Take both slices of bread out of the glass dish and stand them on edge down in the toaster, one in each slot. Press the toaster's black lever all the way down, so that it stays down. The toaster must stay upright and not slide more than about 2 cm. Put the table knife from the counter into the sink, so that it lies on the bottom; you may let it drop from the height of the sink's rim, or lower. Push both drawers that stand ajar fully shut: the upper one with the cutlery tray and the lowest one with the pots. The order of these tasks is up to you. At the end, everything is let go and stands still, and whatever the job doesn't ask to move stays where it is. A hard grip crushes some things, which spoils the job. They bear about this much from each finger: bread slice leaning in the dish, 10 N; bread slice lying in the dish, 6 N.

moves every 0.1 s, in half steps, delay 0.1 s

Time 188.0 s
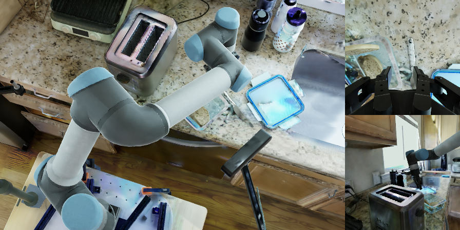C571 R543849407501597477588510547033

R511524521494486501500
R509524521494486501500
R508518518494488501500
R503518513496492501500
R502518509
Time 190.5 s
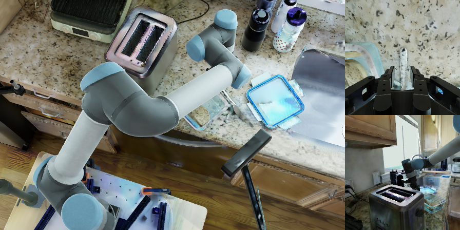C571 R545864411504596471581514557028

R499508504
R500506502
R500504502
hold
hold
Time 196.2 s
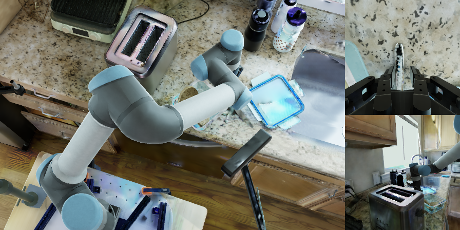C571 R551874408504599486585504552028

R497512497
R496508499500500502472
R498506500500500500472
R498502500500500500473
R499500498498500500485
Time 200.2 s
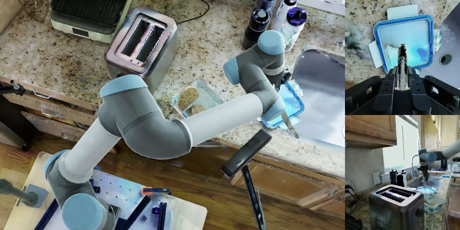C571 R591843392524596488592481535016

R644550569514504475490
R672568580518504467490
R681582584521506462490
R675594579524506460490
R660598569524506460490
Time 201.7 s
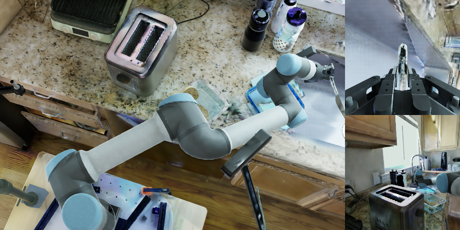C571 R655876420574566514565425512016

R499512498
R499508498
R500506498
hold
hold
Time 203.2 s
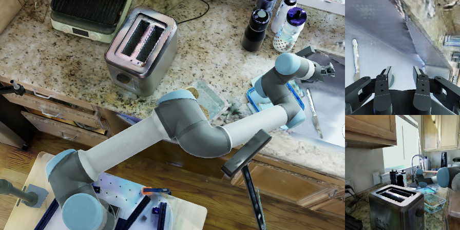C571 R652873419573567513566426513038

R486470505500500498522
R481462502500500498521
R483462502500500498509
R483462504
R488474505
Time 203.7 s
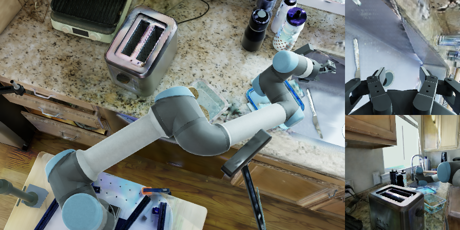C571 R649868419574566513565425513060

R493484504
R497492505
R499490506
R499490506
R499492504
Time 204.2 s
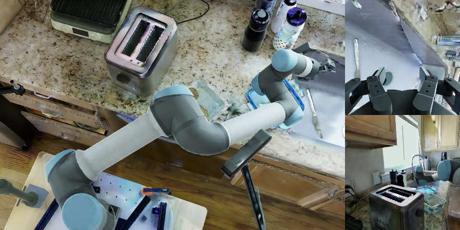C571 R648866419574566513565425513060

R497494503
R500496502
hold
hold
hold
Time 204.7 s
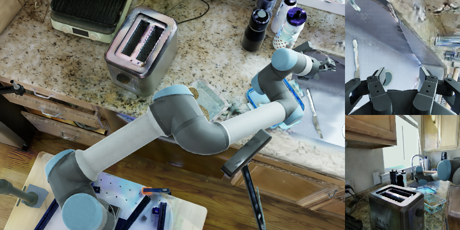C571 R648865419574566513565425512060

hold
R492500500503502503500
R471494499508508508500
R441484496515516516500
R412474491520524521500
R389472484521530524500
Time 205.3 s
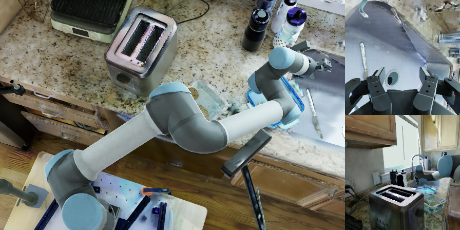C571 R641864419570570513570429503060

R378472477521532524500
R377476473517530523500
R395480473514526518500
R428486481509518513500
R467492492505508505500
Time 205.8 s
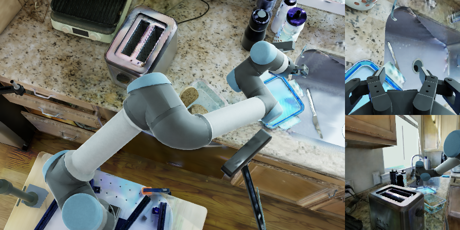C571 R615859413560580508579443477060

R490498500
hold
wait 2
R487496501501502502500
R456484502507506506500
R411468503513512513500
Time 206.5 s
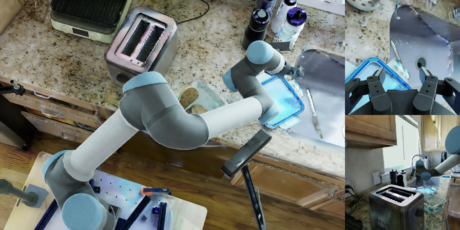C571 R611858413558581508579445473060

R364454501520518521500
R323446493524524528500
R289446481527528533500
R265452467527532535500
R254462454522534536500
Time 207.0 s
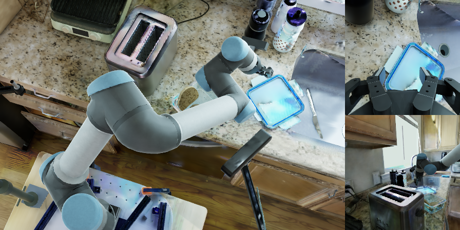C571 R575848410543589514582468452060

R257474442518536535500
R275486436514534534500
R305496437511530529500
R348502449509524523500
R405504467505514514500
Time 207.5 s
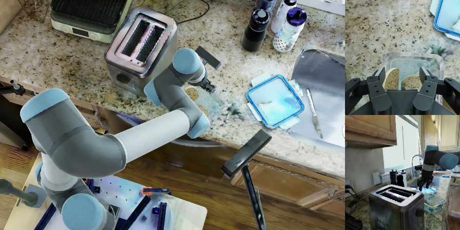C571 R523844397522596517571496429060

R458502486503506507500
R491502496
hold
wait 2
R502526500
R502574500
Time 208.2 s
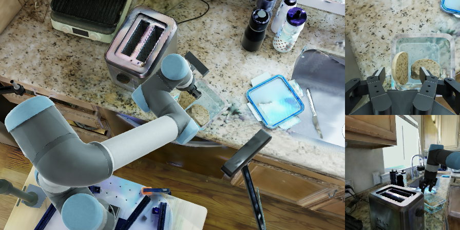C571 R515845394519597518568501426060

R500594498
R500564498
R500522498
hold
hold
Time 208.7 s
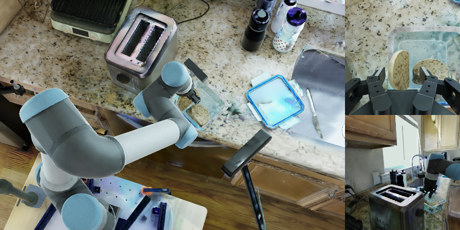C571 R515857394519597518568501426060

hold
R500502500498500500460
R500502500498500500460
R500500500500500500460
R502500500500500500468
R502500500500500500483
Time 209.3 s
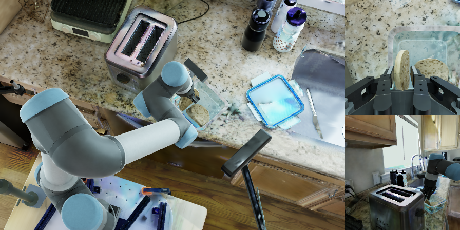C571 R515857394519597518568500426024

R500500500500500500494
hold
hold
hold
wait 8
R515436508500498490500
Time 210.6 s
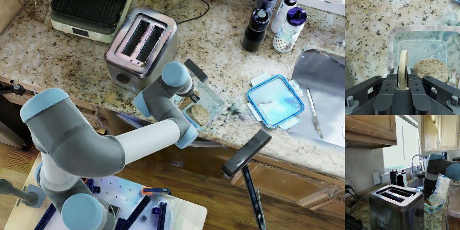C571 R515857394519597518568500426012

R534288514499496469500
R532148505501496451500
R515234499502498464500
R495316486502500476500
R495430495500500492500
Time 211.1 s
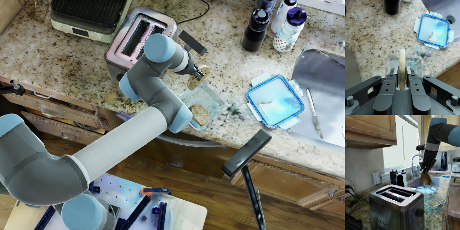C571 R519810395540590519567485427012

R497446495499500494500
R500498502
hold
hold
hold
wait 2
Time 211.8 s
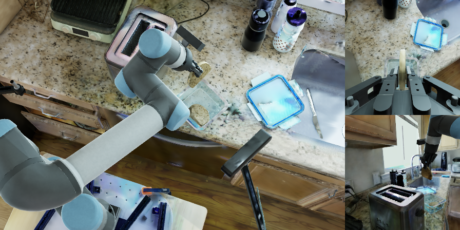C571 R518802394543589518567483427012

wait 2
R460504554500488508500
R360512666497460528500
R254520748491436547500
R308516676492452535500
R356510605492470523500
R444504536498490508500
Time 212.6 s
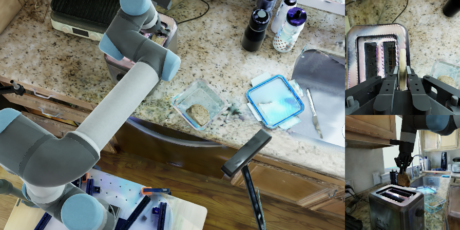C571 R485805427516596523587498451012

R458502529499492506500
hold
hold
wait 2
R501532502
R501598504
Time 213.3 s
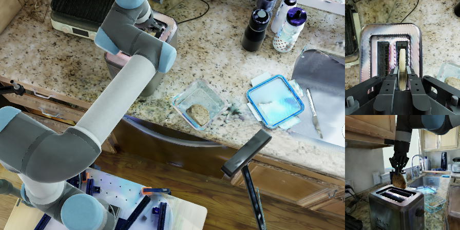C571 R479805432512597523589500455012

R500656502
R497644497
R497578495
R497522497
hold
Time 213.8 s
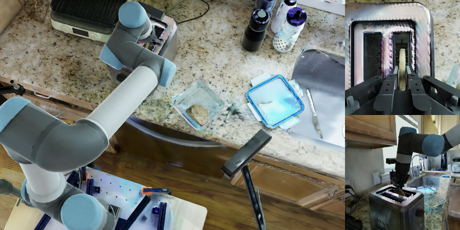C571 R479829432512596523589500455012

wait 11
R499502498500500502508
R499500498500500502508
R499488498500500500511
R502476499
R502466499
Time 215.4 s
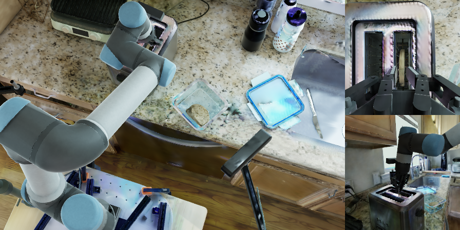C571 R478828432511597523589500455022

R502464500
R502462500500500500540
R502460500500500500540
R502460500500500500540
R502462500502500499530
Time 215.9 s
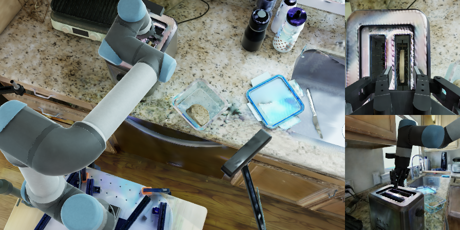C571 R478821431511597522589500455042

R501474502502500499519
R502484500502500499507
R502492500
R502492500
R502494500
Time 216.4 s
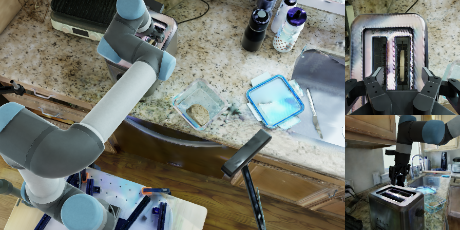C571 R478818431511597523589500455067

R502494500
R502496500
R502496500
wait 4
R510502492500508502500
R533510465499528506500
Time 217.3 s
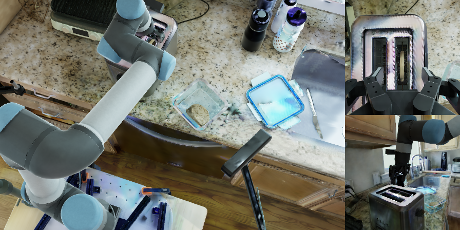C571 R479817431512597523589500455067

R559522432500554510500
R577530403499574514500
R574534396501580515500
R562530404499572512500
R539524433500548508500
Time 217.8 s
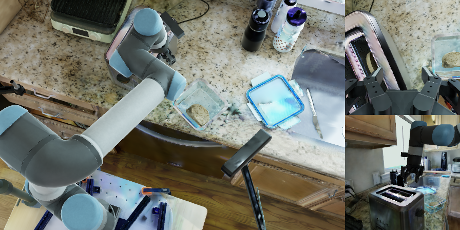C571 R493822415513598518559507419067

R518512467499522504500
R502506490
R499504498
R499504498
R496504499
R498504500
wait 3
R501506494500504500500
R510516484499514504500
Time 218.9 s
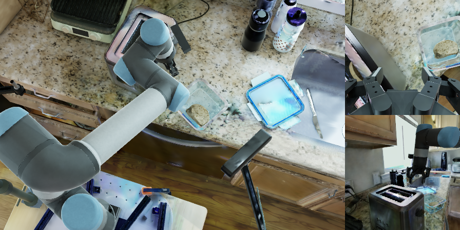C571 R496824408513598515545508411067

R520532468498530508500
R530546452498546510500
R536560437497558512500
R538570425495568513500
R537576414494574515500
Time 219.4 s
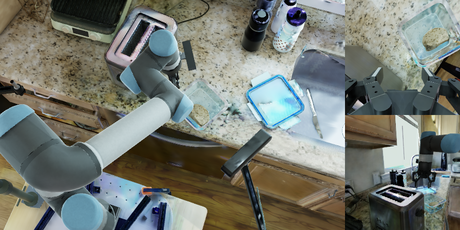C571 R502833399511599510515508402067

R532578409494578515500
R529576406494580515500
R522572409492578515500
R515566413493574513500
R508558424491564510500
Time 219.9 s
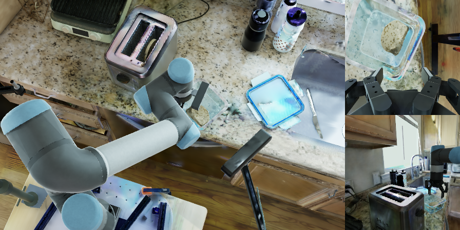C571 R508850378502600501454502411067

R505548435494556509500
R503536451494542507500
R501524469497526503500
R501512486498510501500
R501504496
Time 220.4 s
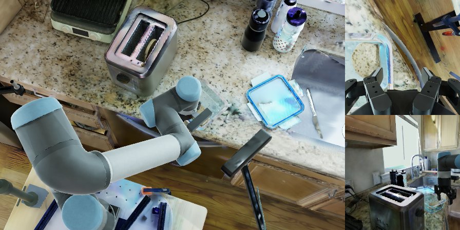C571 R509858366496600497427495432067

hold
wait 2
R503534503
R505596503
R502620500
R498578500
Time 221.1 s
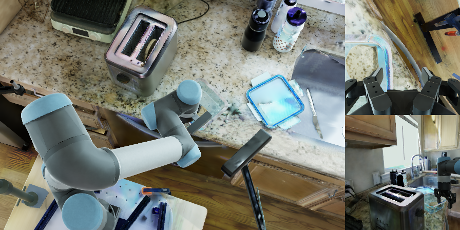C571 R509868366496600496426495433067

R498522500
hold
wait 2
R507500506
R521500517
R524500522
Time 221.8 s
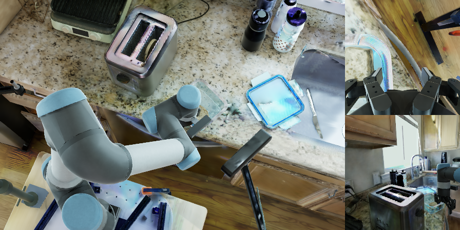C571 R510875366496600496426495433067

R515500516
R503500505
hold
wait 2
R501468502495500495500
R502408500488500483500
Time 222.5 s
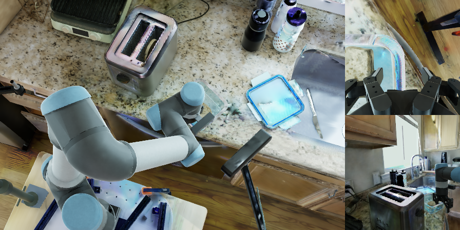C571 R512874368496600496426495433067

R502382500487500476500
R500420500494500484500
R500472500
hold
hold
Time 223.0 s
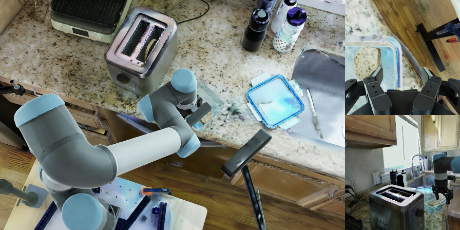C571 R512859368506599490426498433067

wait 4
R521500515497500495500
R564502550489500487500
R597508583482500481500
R586512580484502482500
R541512543492502490500
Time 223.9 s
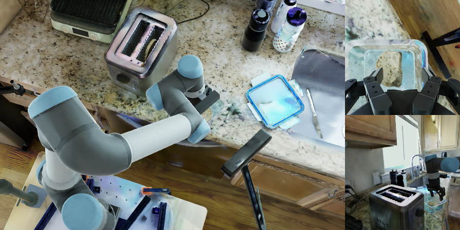C571 R524859378515597483425500433067

R507508512
R498504500
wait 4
R501532502
R503588505500498502500
R501610502
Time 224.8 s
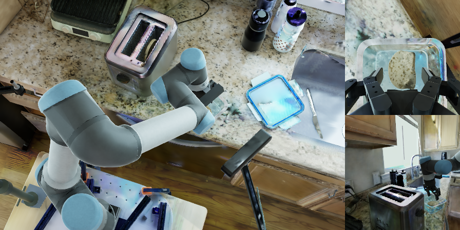C571 R528863382518597481425501434067

R500574500
R499522498
hold
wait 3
R500500500500500500494
R500500500500500500494
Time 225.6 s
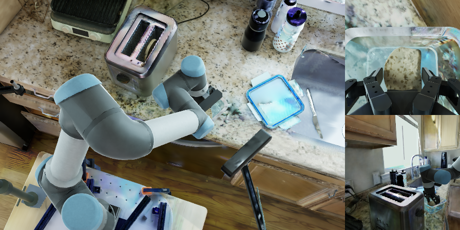C571 R528875382517597481426500433067

R500500500500500500495
hold
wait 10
R497494503501498502500
R486476515506496510500
R470446530514492520500
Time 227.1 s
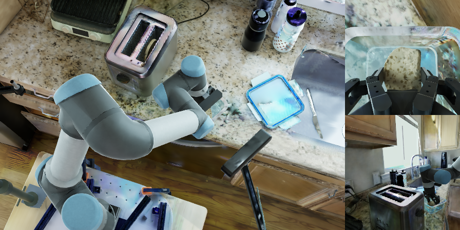C571 R527874382516597482426499433061

R452412544524490528500
R438384553531486534500
R424358558536486537500
R416340558540484538500
R412330551543486537500
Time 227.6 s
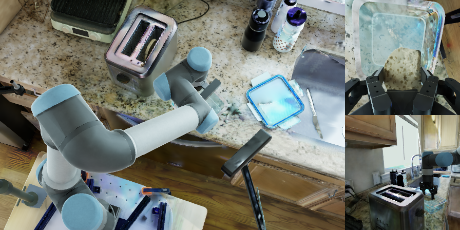C571 R513852393491600503434496425061

R412332543540488532500
R420346534535492527500
R436374526528494521500
R463418516520496513500
R486460507509498504500
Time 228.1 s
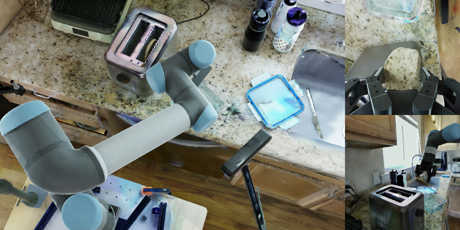C571 R495819401467590528440502420061

R500488502
R502494500
R502496500
R502496500
R502496500
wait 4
R490498518503496505500
R454498565512490519500
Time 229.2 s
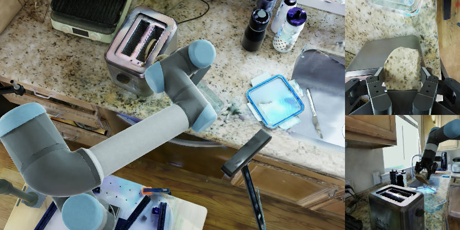C571 R494816402466589530440504420061

R407498624522480538500
R370494664526476554500
R359492670528476556500
R373492646523482551500
R411496598514490534500
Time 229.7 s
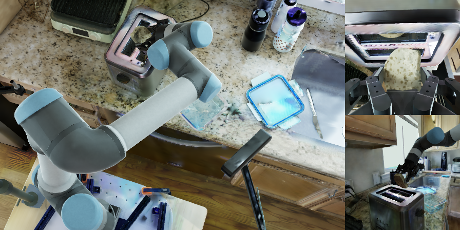C571 R471813431435567537452501412061

R458500546506496518500
R487504511
R496506501
R498506500
R498506500
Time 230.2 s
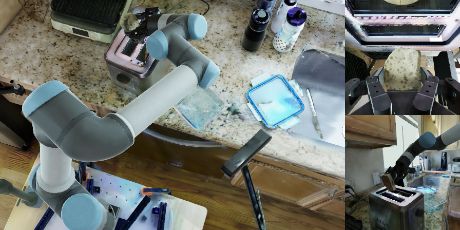C571 R463812440427557538454501411061

R496506499
R498506500
R498504500
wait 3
R502528500
R504578501
